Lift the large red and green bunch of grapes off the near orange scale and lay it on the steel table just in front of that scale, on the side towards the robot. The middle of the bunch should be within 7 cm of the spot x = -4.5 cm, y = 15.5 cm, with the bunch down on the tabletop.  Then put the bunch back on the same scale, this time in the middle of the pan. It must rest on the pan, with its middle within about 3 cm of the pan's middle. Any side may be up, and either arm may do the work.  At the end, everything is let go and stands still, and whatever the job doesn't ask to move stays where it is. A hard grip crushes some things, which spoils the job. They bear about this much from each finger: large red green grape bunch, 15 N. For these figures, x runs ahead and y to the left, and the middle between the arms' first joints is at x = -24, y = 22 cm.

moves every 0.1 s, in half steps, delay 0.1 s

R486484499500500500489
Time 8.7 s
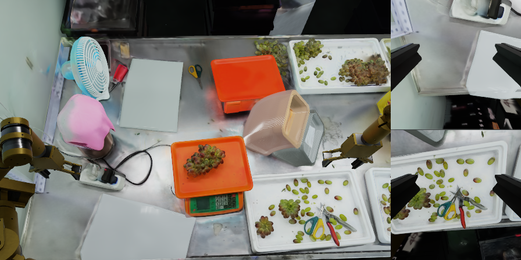C564 R636778350501600499600499494092e667726311 L395778339499600499600501495091e357731316

R470468497500500500489 L498502496
R456454500502498500477 L498502496
R450446502502498500484e477454531
R452452504502498502480e487450527 L500502496
R466456502502498500490 L500502496
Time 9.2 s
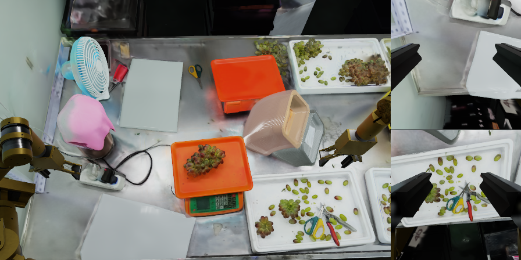C564 R627769349501600499600499493062e661721317 L395778339499600499600501495091e357731316

R482474501502498500494
R490492502
hold
hold
R492502502500496500500e496500502
R468504509500488504500e482500507
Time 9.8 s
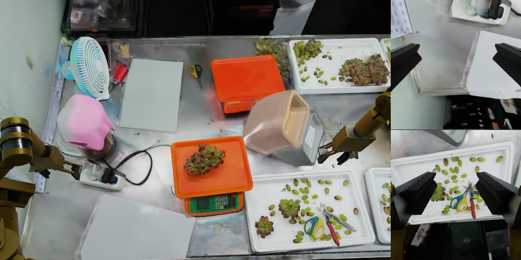C564 R623765349500600499600500494054e658717320 L395778339499600499600501495091e357731316

R435508517500476508500e467500514
R403512521498462510500e449500520
R379512522499452512500e431496525
R355512523501446512500e419492526
R341512520505440512500e409486524
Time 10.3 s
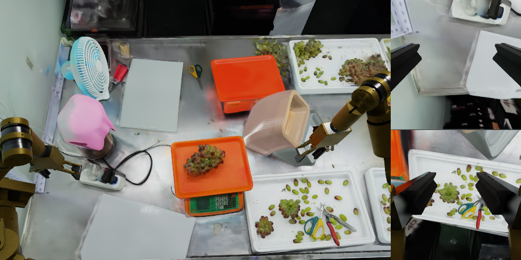C564 R601768355492600497596508527054e647716324 L395778339499600499600501495091e357731316

R330510514507434512500e401480523
R330510508510432508500e393472517
R334510506514432503500e390466511
R340510502516430499500e388460505
R348508499518432497500e390456497
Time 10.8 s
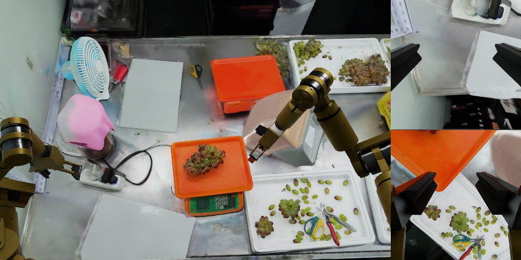C564 R558772359487599500561508579054e621710328 L395778339499600499600501495091e357731316

R364508498522436493500e397456491
R382504502524440491500e409458486
R400502505524446491500e419460482
R418498506522454491500e433466481
R436496507518464491500e445470481
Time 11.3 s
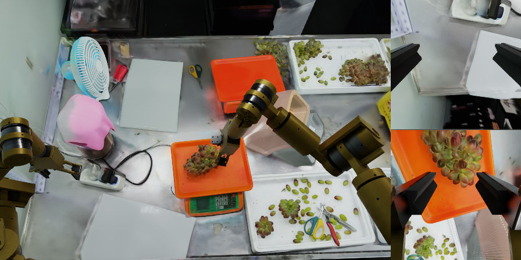C564 R527774361491599514509487599054e598700326 L395778339499600499600501495091e357731316

R452496506514474493500e459478484
R472496501510484496500e478488491
R488498499504494498500e492496496
R496500498
hold
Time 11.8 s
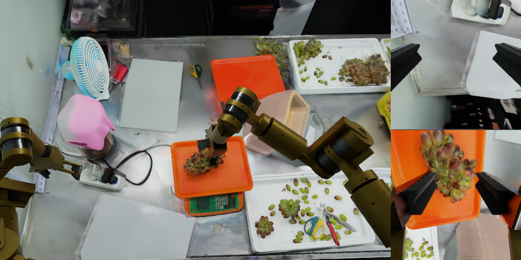C564 R519774363493597521492478597054e590695323 L395778339499600499600501495091e357731316

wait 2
R496510502
R496522508500500502500
R498520506
R500520504500500502500
R498522506
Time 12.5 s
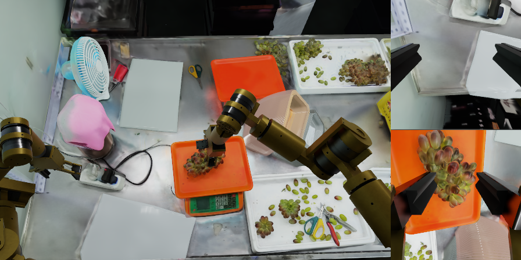C564 R518777364491597522492478597054e590697323 L395778339499600499600501495091e357731316

R498522506502500502500
R498516502
R500514502
R498514504
R498516504
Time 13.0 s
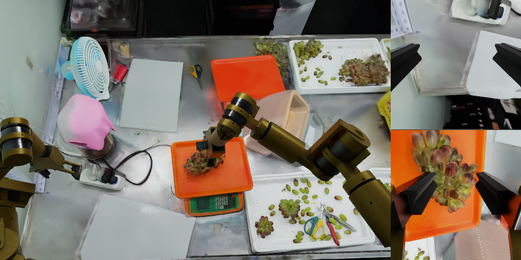C564 R518781365490597523492476597054e591700323 L395778339499600499600501495091e357731316

R498514502
R498512502500500502500
R498510502
R498510500
R498510500
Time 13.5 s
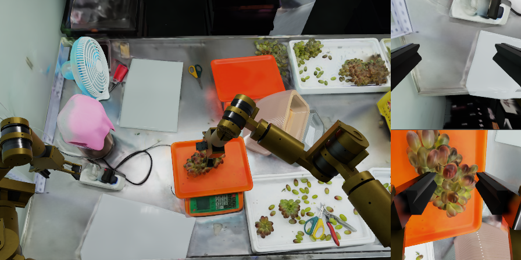C564 R517784366489597523492476597054e591702323 L395778339499600499600501495091e357731316

R498508500
R500508500
R500508500
R498506500
hold
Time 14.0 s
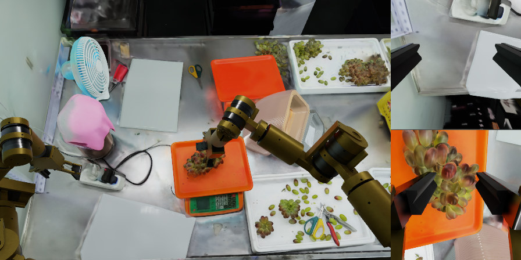C564 R517786367489597523493476597054e591703323 L395778339499600499600501495091e357731316

R500504500
R500504502
R500504500
R498506500
R498506500
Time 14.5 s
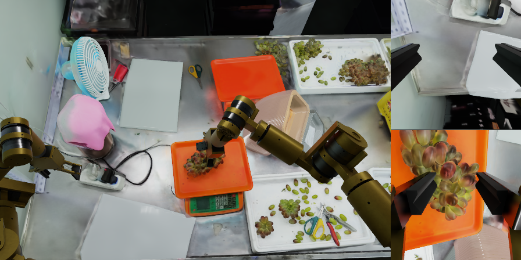C564 R517787367489597523493476597054e591703323 L395778339499600499600501495091e357731316

R500504500
R500504500
R498506500
R498506500
R500504500
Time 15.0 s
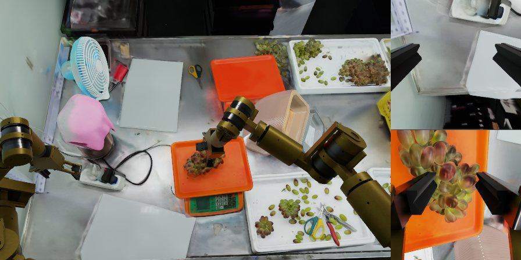C564 R517789368489597523493476597054e591704322 L395778339499600499600501495091e357731316

R500502500
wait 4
R500500500500500500495
R500500500500500500495
R502498500500500500493
R504498500500500500493
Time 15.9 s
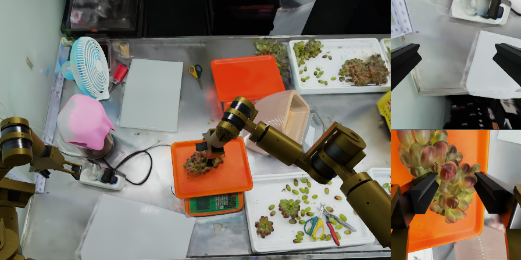C564 R517789368489597523493476597048e591704322 L395778339499600499600501495091e357731316

R502498500500500500493
R500498500500500500493
R500498500500500500493
R500500500500500500493
R500500500500500500493
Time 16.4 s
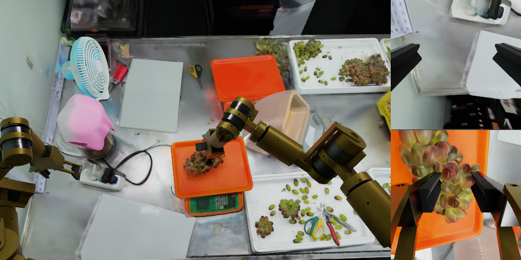C564 R517789368489597523492476597038e591704322 L395778339499600499600501495091e357731316

R500500498500500500493
R500500500500500500493
R500500500500502500494
R500500500500502500495
hold
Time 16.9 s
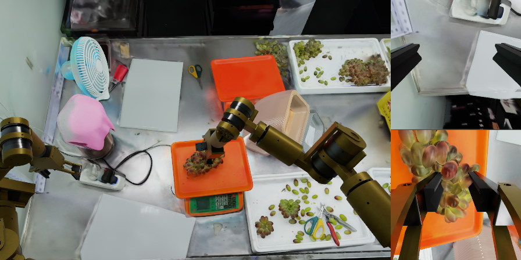C564 R517789368489597523493476597032e591704322 L395778339499600499600501495091e357731316

hold
R500500500500500500507
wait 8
R500498500
R500496500
R500492500
R500490500
R500488500
R500484500
R500476496
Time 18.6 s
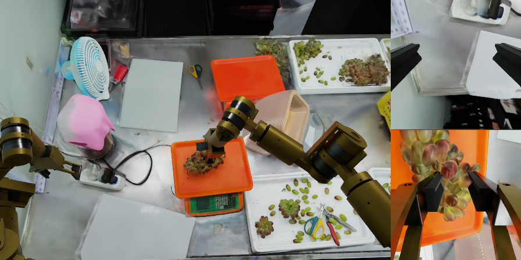C564 R518787368490597523493476597031e591703323 L395778339499600499600501495091e357731316

R502470492
R503468484
R505468476
R507480474
R507492476
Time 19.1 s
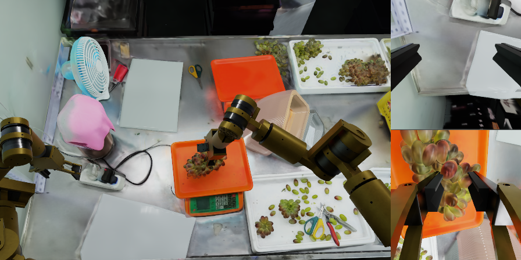C564 R518780362490597523493476597031e592701323 L395778339499600499600501495091e357731316

R507498476
R507498474
R505498484
R503500486
R505502478
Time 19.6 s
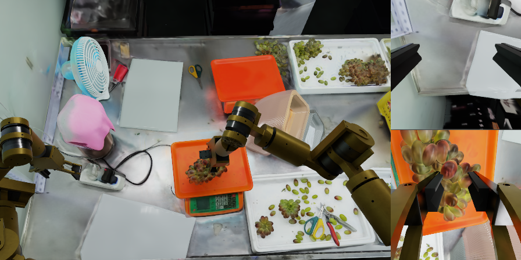C564 R520779356490597523493476597031e595702324 L395778339499600499600501495091e357731316

R507502474
R507502474
R505500482
R505500482
R507502476
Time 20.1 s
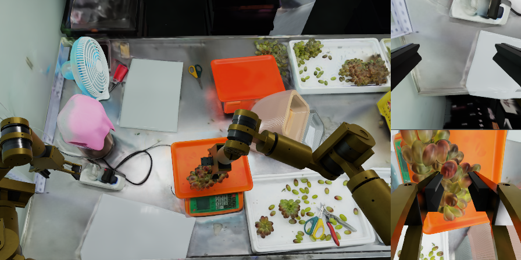C564 R521780350490597523493476597031e597704325 L395778339499600499600501495091e357731316

R507502474
R507502474
R503500480
R503500482
R507502476
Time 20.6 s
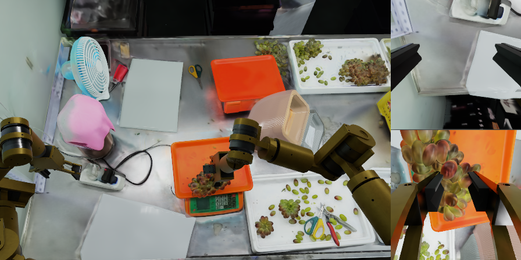C564 R523780344490597523493476597031e598705325 L395778339499600499600501495091e357731316

R507502472
R507502474
R505500482
R503500482
R505502476
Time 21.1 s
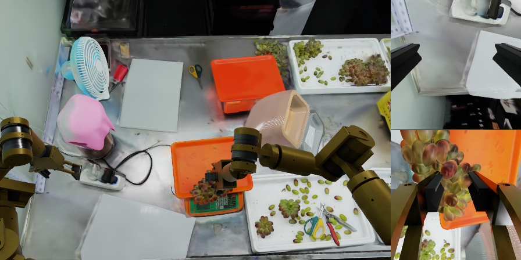C564 R524780338489597523493476597031e599706325 L395778339499600499600501495091e357731316

R507502474
R507502474
R503500480
R503502480
R505502476
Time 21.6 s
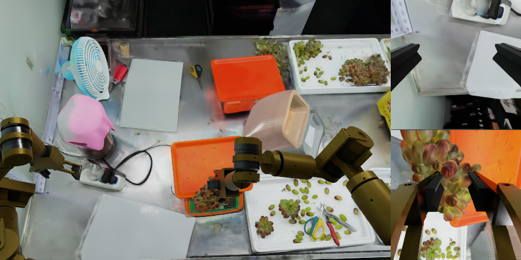C564 R526781332490597523493476597031e599708325 L395778339499600499600501495091e357731316

R507502474
R507502472
R503502480
R503504482
R505508478
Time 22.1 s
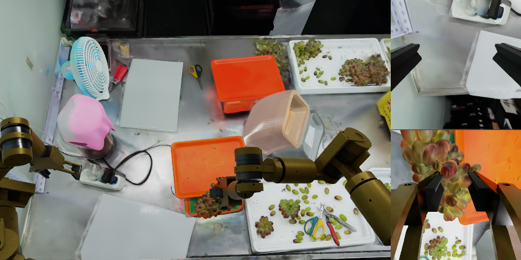C564 R527782325490597523493476597031e598709324 L395778339499600499600501495091e357731316

R505510474
R507510474
R503506482
R503508484
R505514480
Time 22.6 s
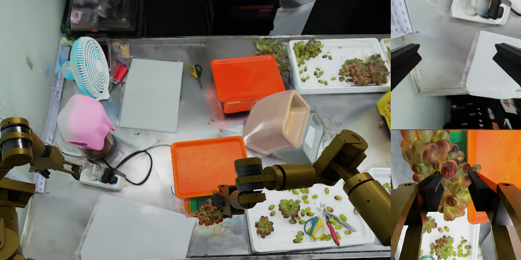C564 R529784320490597523493476597031e598712323 L395778339499600499600501495091e357731316

R505518478
R505518476
R503512482
R503514486
R503520486
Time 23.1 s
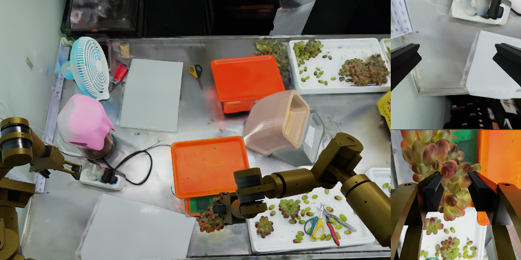C564 R530788315490597523493476597031e598715322 L395778339499600499600501495091e357731316

R503522484
R505522482
R503516486
R503518488
R501522486
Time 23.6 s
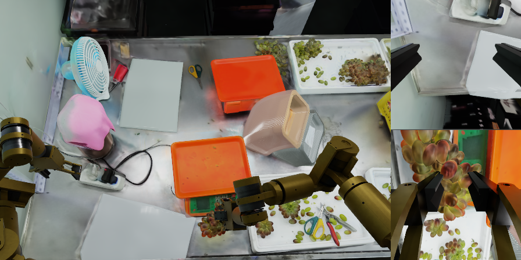C564 R531793311490597523493476597031e598719321 L395778339499600499600501495091e357731316

R503522484
R503522484
R503518488
R503518488
R503520486
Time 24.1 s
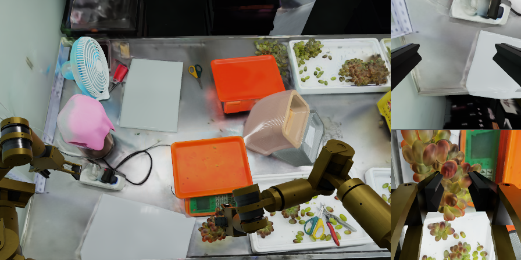C564 R532798308490597523493476597031e598722319 L395778339499600499600501495091e357731316

R503524484
R503524484
R503516488
R504516490
R502520490
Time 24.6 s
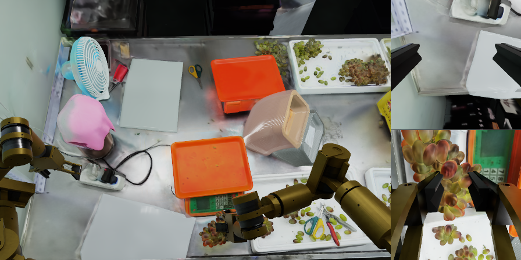C564 R533804305490597523493476597031e598726318 L395778339499600499600501495091e357731316

R504520490
R502516490
R502514492
R502512494
R502512496
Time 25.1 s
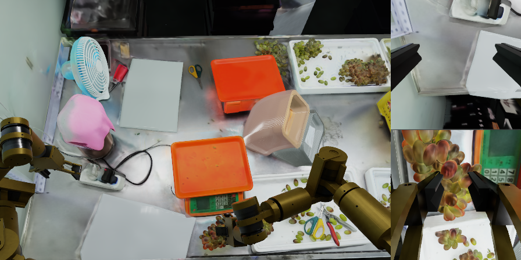C564 R533808302490597523493476597031e599729316 L395778339499600499600501495091e357731316

R502512496
R502512496
R500510498
R500508498
R500508498
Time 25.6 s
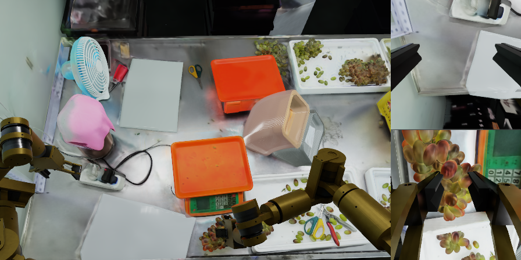C564 R533811301490597523493476597031e599730316 L395778339499600499600501495091e357731316

R500508498
R502506500
R502506500
R500506500
R500504500
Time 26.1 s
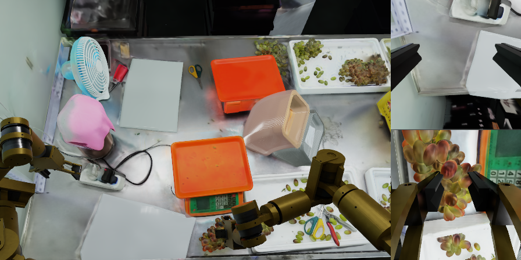C564 R533813301490597523493476597031e599731315 L395778339499600499600501495091e357731316

R500504500
R500506500
R500504500
R500504500
R500504500
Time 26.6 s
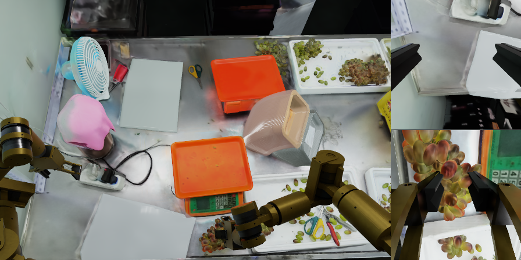C564 R533814301490597523493476597031e599732315 L395778339499600499600501495091e357731316

R500504500
R500506500
R502506500
R500504500
hold
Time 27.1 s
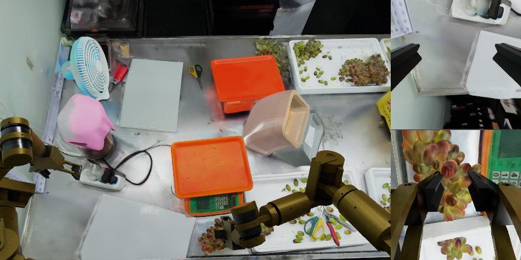C564 R533815301489597523493476597031e600732315 L395778339499600499600501495091e357731316

hold
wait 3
R502502500500500500524
R502502500500500500524
R500500500500500500515
hold
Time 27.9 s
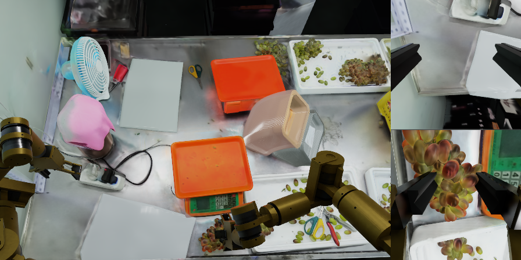C564 R533815301489597523493476597053e600732315 L395778339499600499600501495091e357731316

hold
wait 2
R502484496
R504468492
R502460492
R502460492
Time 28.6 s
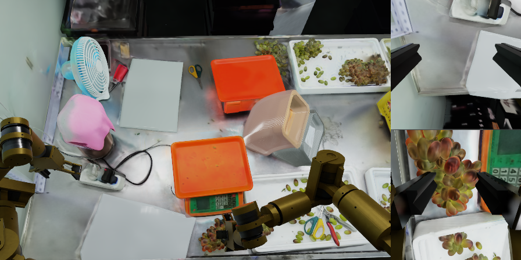C564 R534812300490597523493476597054e599731315 L395778339499600499600501495091e357731316

R500476496
R496494500
hold
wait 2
R498506502494502496500
R496512506490506492500
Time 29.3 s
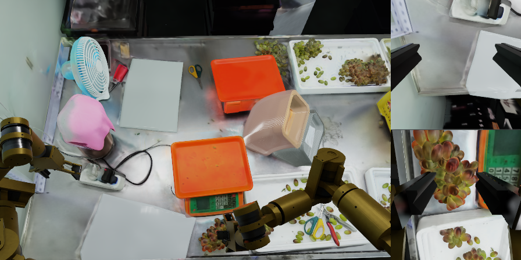C564 R534808299490597522493477597054e598729316 L395778339499600499600501495091e357731316

R496512508490508490500
R496512506492506492500
R496508502494504496500
R498508502
R498508502
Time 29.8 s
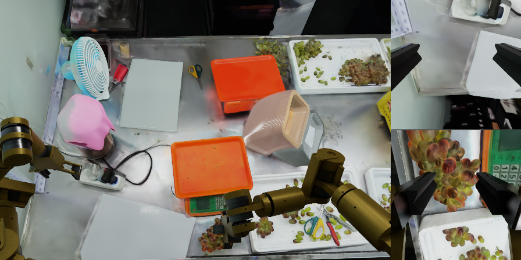C564 R534811301497599516497484599054e596729315 L395778339499600499600501495091e357731316

R498508504
R498510502
R500508502
R500508502500502498500
R500508502
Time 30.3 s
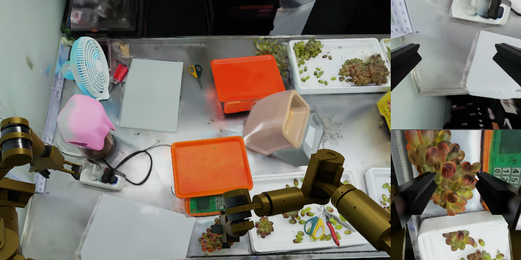C564 R533812301497599515497485599054e596730315 L395778339499600499600501495091e357731316

R500506500
R500506500
R500506500
R500504500
R500504500
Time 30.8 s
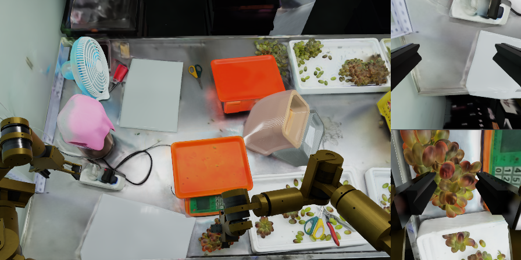C564 R533814302498599515498485599054e596730314 L395778339499600499600501495091e357731316

R500506500
R500506500
R500504500
R502504500
R500506500
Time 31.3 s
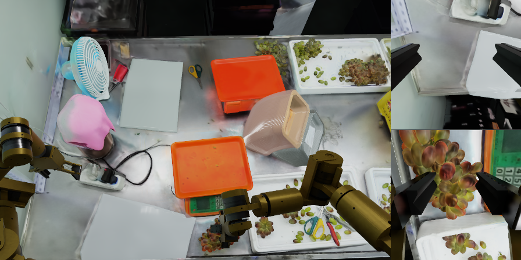C564 R533815302498599515498485599054e596731314 L395778339499600499600501495091e357731316

R500506500
hold
hold
Re504508496
Re504508496
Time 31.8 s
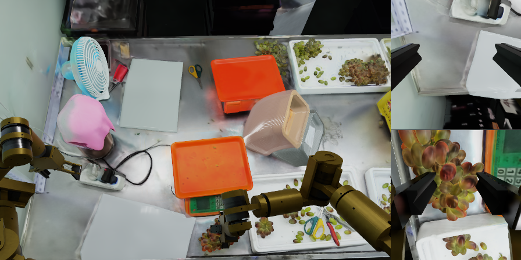C564 R532816302498599515498485599054e596731314 L395778339499600499600501495091e357731316

hold
hold
hold
R502498502500500500495
R502496500500500500495
R502496500500500500493
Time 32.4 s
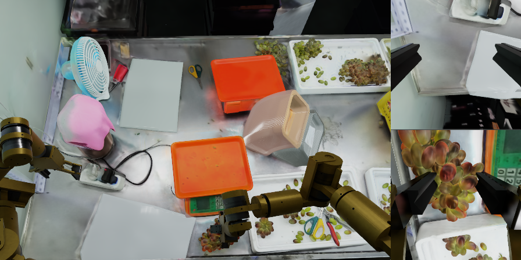C564 R532816302497599515498485599051e596732313 L395778339499600499600501495091e357731316

R502496500500500500493
R500498500500500500493
R500498500500500500493
R500498500500500500493
R500498500500500500493
